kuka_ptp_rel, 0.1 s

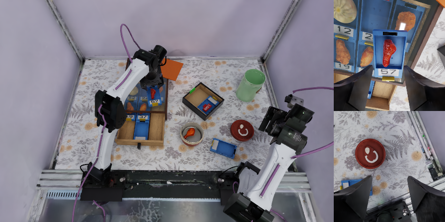R joints -36 44 53 -56 -7 -8, 175 -410 216, 63 -29 -72, -42 -91 0, 64. L joints -29 129 129 -74 -13 -39, 425 97 155, 36 9 -93, 22 -98 -1, 55. Camera -174 -3 966, 49 3 -87, 1 -100 -2

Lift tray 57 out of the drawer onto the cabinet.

R: GRIP(64.2)
L: PTP_REL {A1 0.36, A2 1.92, A3 3.30, A4 -1.81, A5 0.42, A6 0.31}
L: GRIP(56.0)
